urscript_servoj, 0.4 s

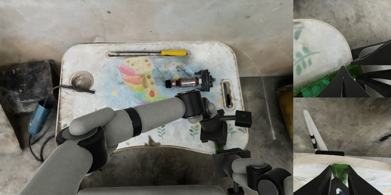R joints -59 66 -113 -113 -93 7 -33, 268 -216 16, 44 4 -90, -9 100 0, 23. L joints -43 -7 -77 -63 22 35 -52, 302 -220 24, -45 -47 -76, -89 23 38, 0. Camera 126 28 894, 35 -3 -94, -4 -100 2
servoj([-1.0238, 1.1574, -1.9693, -1.9699, -1.6263, 0.1259, -0.5746]) # right
rq_move(190) # right
servoj([-0.7466, -0.1271, -1.3440, -1.0940, 0.3899, 0.6069, -0.9128]) # left
rq_move(255) # left

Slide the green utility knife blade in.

servoj([-1.0201, 1.1506, -1.9708, -1.9666, -1.6267, 0.1321, -0.5833]) # right
rq_move(255) # right
servoj([-0.7833, -0.1950, -1.2750, -0.9152, 0.3173, 0.5321, -1.0426]) # left
